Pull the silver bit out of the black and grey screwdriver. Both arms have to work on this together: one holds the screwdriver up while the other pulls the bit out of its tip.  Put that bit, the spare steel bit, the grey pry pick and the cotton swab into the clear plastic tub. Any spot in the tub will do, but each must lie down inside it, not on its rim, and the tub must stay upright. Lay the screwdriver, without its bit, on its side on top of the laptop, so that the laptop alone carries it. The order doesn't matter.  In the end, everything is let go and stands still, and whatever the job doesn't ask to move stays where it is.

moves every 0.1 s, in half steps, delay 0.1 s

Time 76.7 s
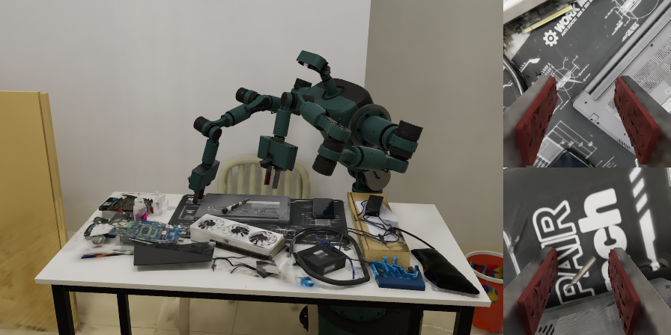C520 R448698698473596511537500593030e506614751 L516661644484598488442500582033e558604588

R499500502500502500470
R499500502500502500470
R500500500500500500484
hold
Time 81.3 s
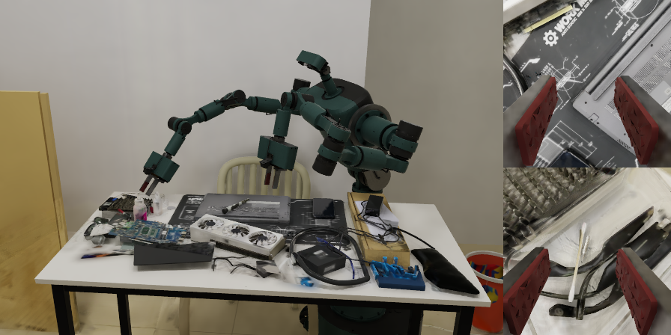C520 R404686693452580465442501582039e486612773 L516661644484598488442500582033e558604588

R598478476507538492500
R597482478504536501500
R595482479499534508500
R579498482496528516500
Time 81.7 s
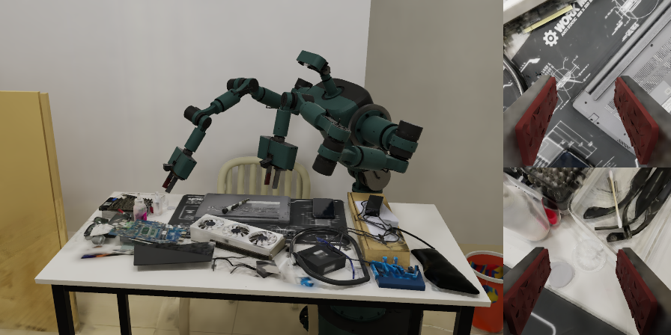C520 R425682688446582481469501595039e501599761 L516661644484598488442500582033e558604588

R559504483496524522500
R540512485496516528500
R523524489497508531500
R506518496499502519500
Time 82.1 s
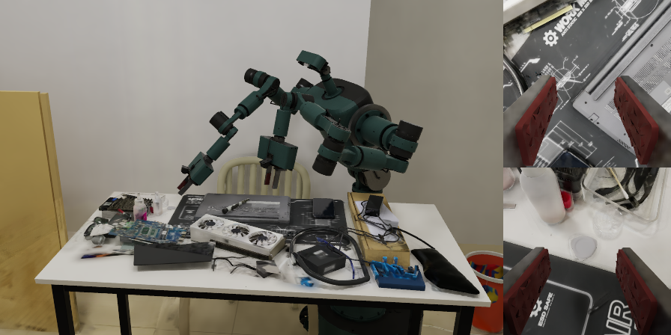C520 R434685686429569487483501598039e517596749 L516661644484598488442500582033e558604588

R497514497
R494506500
hold
hold
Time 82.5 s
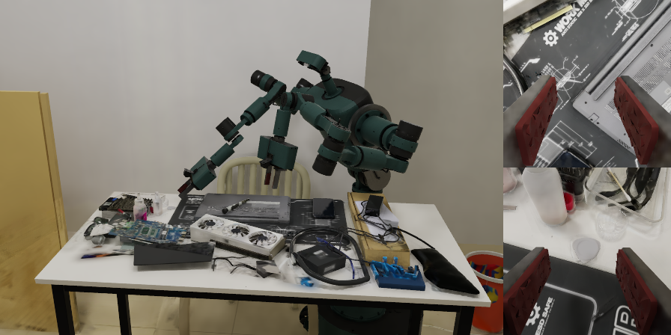C520 R434686685427566486482500598040e522600746 L516661644484598488442500582033e558604588

hold
R488514498499506502505
R478530496498510506505
R474538497499510508500
R474542495500510506500
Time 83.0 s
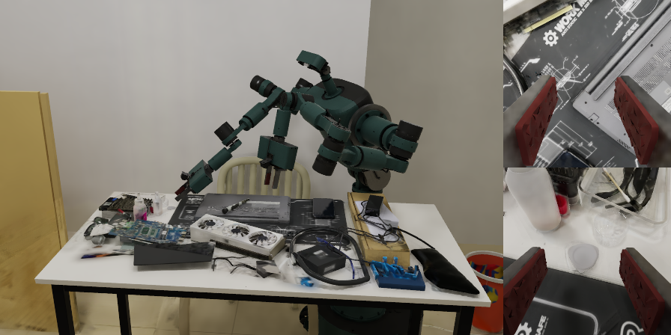C520 R429690685423563490488500599044e521607744 L516661644484598488442500582033e558604588

R475532497501508504500
R480526497499506504500
R482518498
R483512500
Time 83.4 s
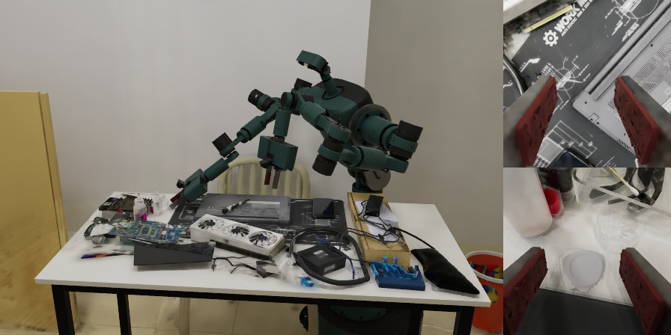C520 R425696683421561494492500600044e519619743 L516661644484598488442500582033e558604588

R489512500
R496512501
R498508499
hold
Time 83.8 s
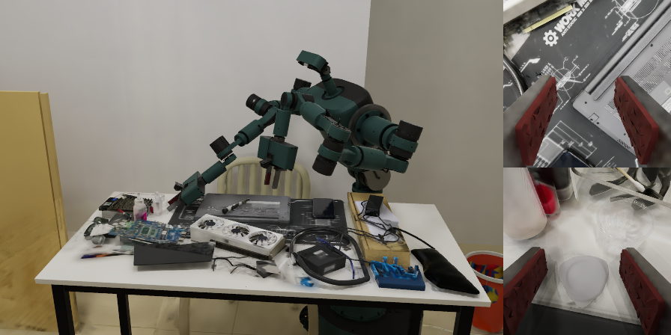C520 R423698683421561494492500600044e517623744 L516661644484598488442500582033e558604588

hold
hold
hold
R502500501500500500460
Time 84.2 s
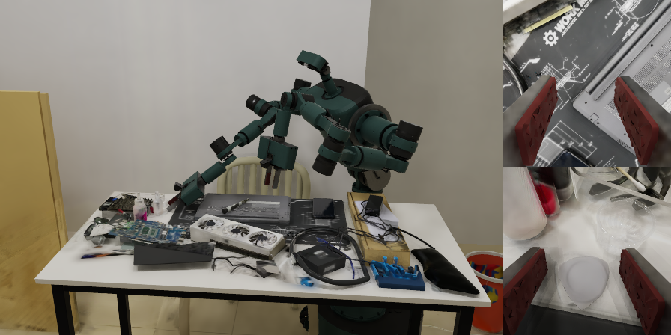C520 R423698683421561494492500600044e517623744 L516661644484598488442500582033e558604588

R500500500500500500460
R500500500500500500470
R500500500500500500470
R500500500502500501470
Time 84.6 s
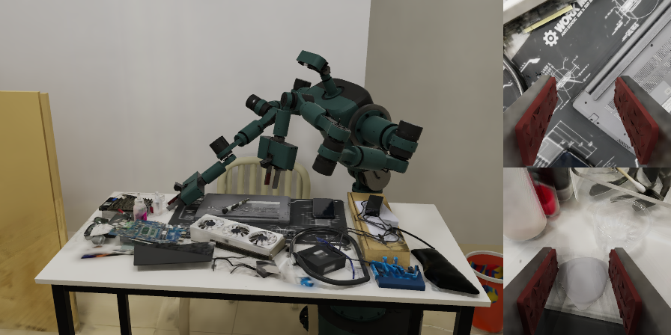C520 R423698683421561494492500600030e517623744 L516661644484598488442500582033e558604588

hold
hold
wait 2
R503478503501500498506
R507456505501498498500
